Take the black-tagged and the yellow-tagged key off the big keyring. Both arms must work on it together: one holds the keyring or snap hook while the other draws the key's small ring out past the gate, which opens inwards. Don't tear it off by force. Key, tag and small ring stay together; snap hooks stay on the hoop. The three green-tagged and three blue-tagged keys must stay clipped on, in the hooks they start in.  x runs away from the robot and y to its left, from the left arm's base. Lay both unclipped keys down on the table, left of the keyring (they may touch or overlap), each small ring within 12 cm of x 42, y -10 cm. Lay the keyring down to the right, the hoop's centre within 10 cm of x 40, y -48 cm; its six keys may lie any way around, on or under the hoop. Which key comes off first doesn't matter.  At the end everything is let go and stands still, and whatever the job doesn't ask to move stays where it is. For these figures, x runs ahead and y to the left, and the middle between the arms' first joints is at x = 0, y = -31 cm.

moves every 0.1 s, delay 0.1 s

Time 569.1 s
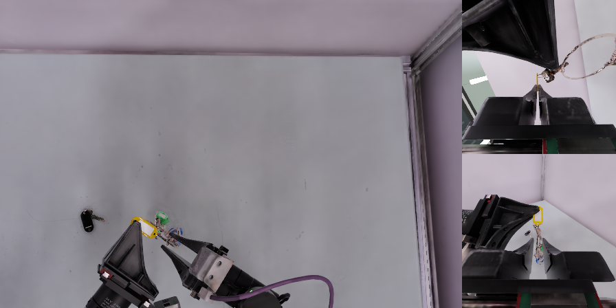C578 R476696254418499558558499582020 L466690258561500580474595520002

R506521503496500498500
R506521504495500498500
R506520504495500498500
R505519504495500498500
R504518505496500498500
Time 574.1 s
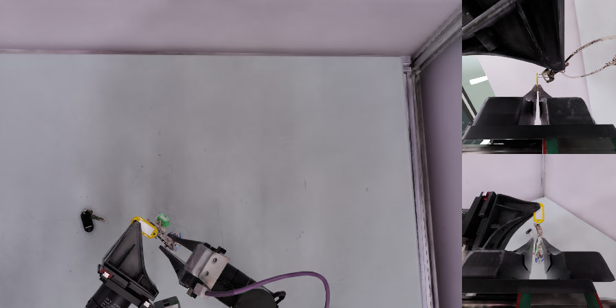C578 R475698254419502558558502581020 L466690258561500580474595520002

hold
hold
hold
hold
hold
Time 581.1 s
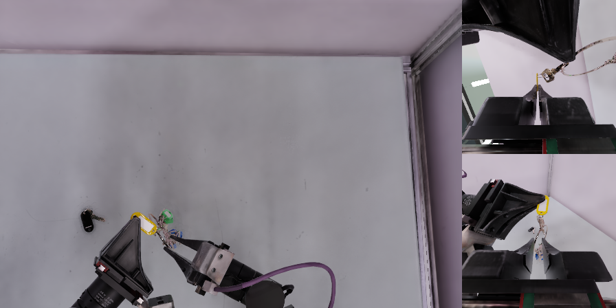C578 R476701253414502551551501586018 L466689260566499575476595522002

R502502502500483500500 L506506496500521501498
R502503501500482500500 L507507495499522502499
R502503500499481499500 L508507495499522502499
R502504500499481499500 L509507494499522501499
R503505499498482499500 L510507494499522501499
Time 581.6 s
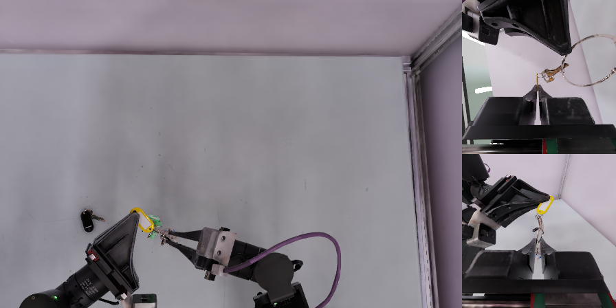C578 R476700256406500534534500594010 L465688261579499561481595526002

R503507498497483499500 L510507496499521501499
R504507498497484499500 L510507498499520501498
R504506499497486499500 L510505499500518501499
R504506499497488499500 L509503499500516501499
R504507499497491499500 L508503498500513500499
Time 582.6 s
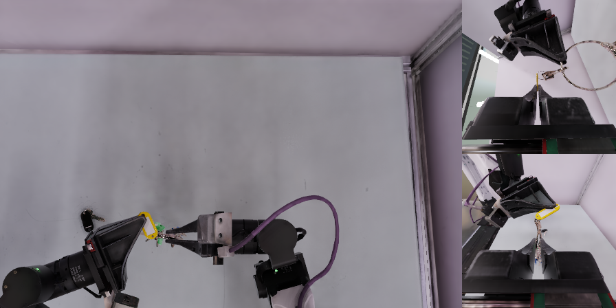C578 R475699256400500506506498600010 L468688259594499533490595531002

R504507503496501499500 L501506504
R503506502496501499500 L500504503
R501504500496500499500
R500503499
hold
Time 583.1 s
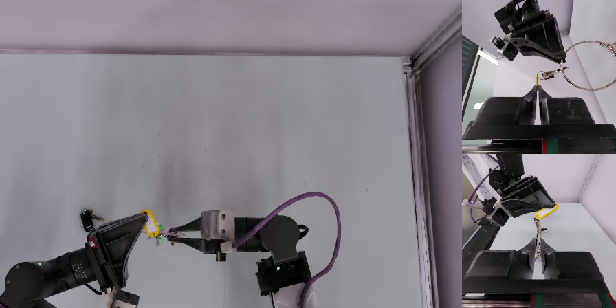C578 R476701257400501506506500600010 L468690260595500532490595530002

hold
hold
hold
hold
hold
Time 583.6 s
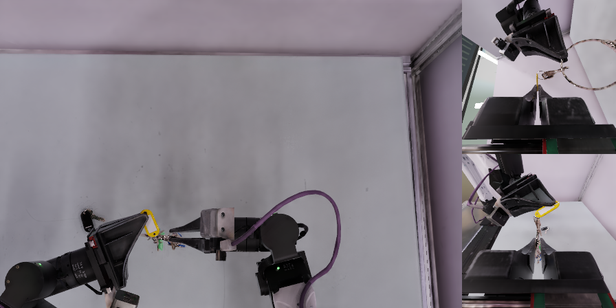C578 R476701256400501506506503600010 L468690260595499532490595530002

hold
hold
hold
hold
hold
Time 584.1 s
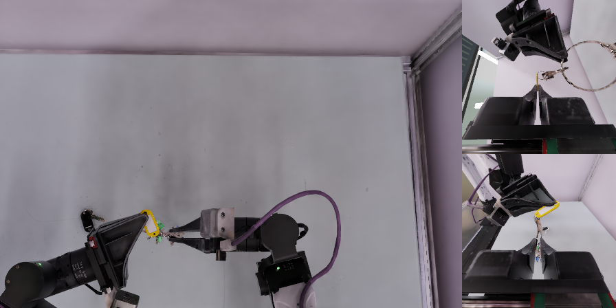C578 R476701256400501506506503600010 L468690260595499532490595530002

hold
hold
hold
hold
hold
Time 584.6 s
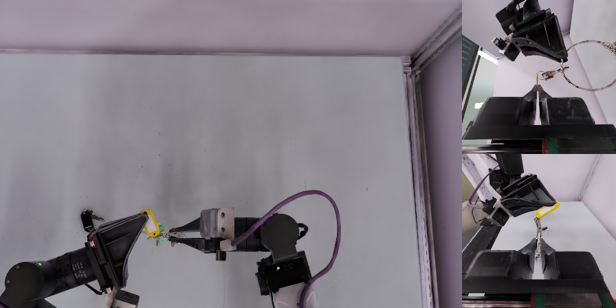C578 R476701256400501506506503600010 L468690260595499532490595530002

hold
hold
hold
hold
hold
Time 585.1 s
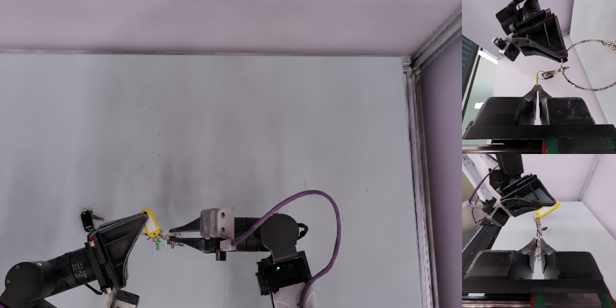C578 R476701256400501506506503600010 L468690260595499532490595530002

hold
hold
hold
hold
hold
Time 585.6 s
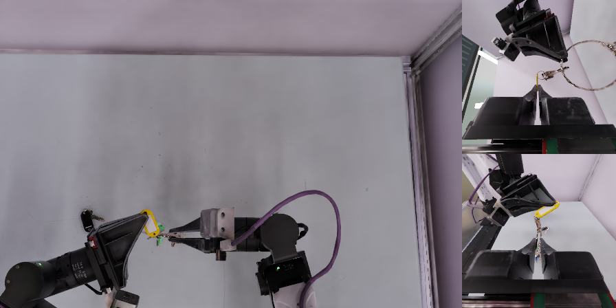C578 R476701256400501506506503600010 L468690260595499532490595530002

hold
hold
hold
hold
hold
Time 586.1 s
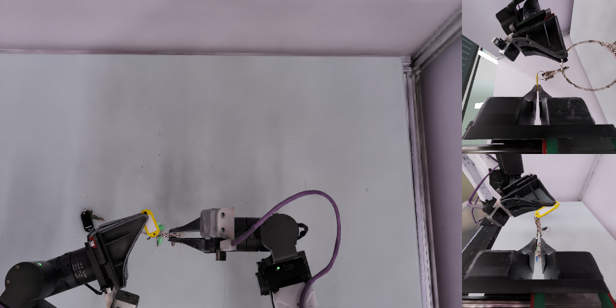C578 R476701256400501506506503600010 L468690260595499532490595530002

hold
hold
hold
hold
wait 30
R500495499500501500510
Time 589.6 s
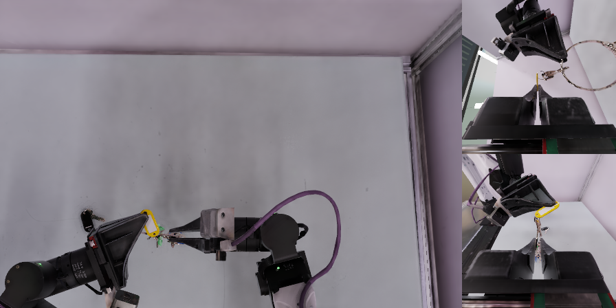C578 R476701256400501506506502600010 L468690260595500532490595530002

R500491497500502500510
R499489496500510500507
R498487493500518500500
R499489493501525500500
R498496491499528500500
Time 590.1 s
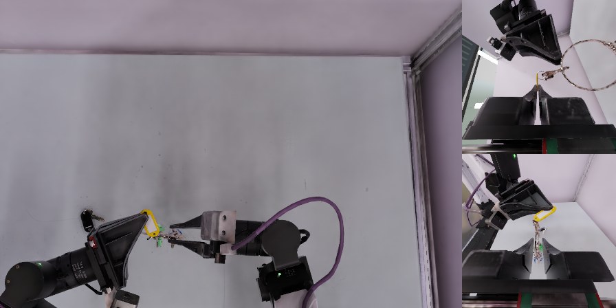C578 R476698256401501514514501599020 L468690260595500532490595530002

R498504497498530500500
R500510502496532499500
R501511504496533499500
R503509505497534499500
R505509505498534499500
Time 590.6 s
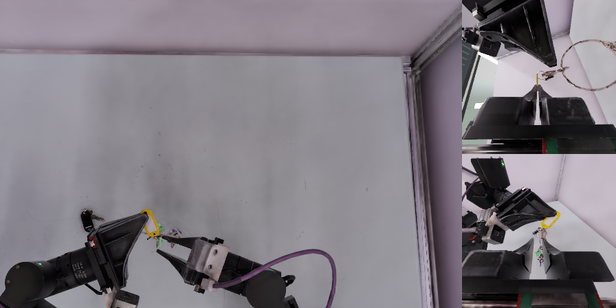C578 R473696252409500543543500591020 L468690260595500532490595530002

R507509506498535499500
R509510508498535499500
R511510508498536498500
R514510508498528498500
R517509507498520498500
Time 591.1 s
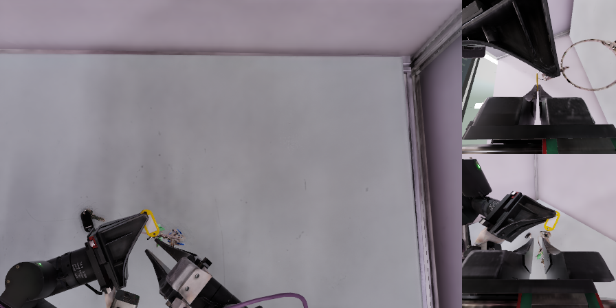C578 R469696252428501569569500572020 L468690260595500532490595530002

R519508506499513499500
R516507503500509499500
R512506500500506499500
R510505499500504499500
R507503498
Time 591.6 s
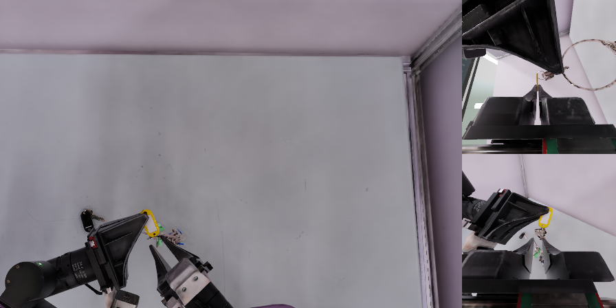C578 R472698253437503578578500563020 L468690260595500532490595530002

R504502498
R502502499
hold
hold
hold
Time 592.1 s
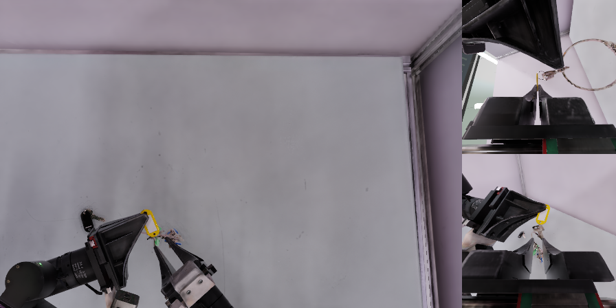C578 R473698253439503579579500561020 L468690260595500532490595530002

hold
hold
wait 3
R502500498500500500510
R505499496500500500510
R506499497500500500515
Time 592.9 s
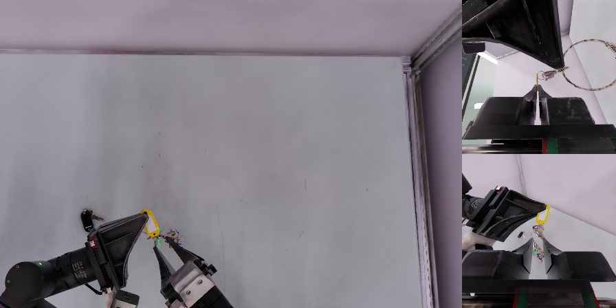C578 R473698253439503579579500561025 L468690260595500532490595530002

R506497499500500501509
R503502502500500500506
R500507502
R498508501
R497505502500499501496
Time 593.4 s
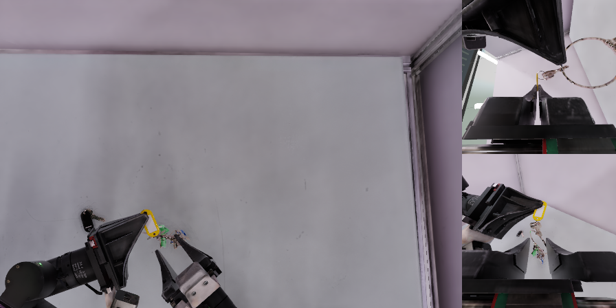C578 R475699252440503580580500560037 L468690260595500532490595530002

R497502502
R497499501501499501491
R497498501501499501494
R497499501501499501490
R497499501501499501494
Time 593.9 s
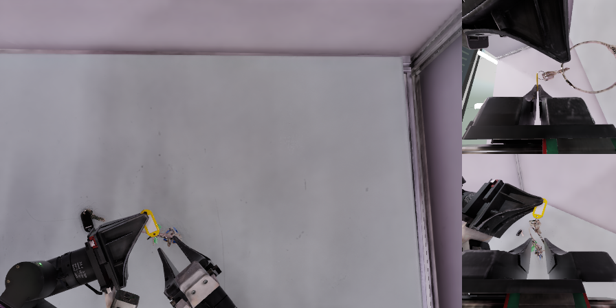C578 R475700253440504580580500560027 L468690260595500532490595530002

R497499500501499501491
R498500500500499501495
R499499499500499500492
R499500499500500500495
R499501499500500500495
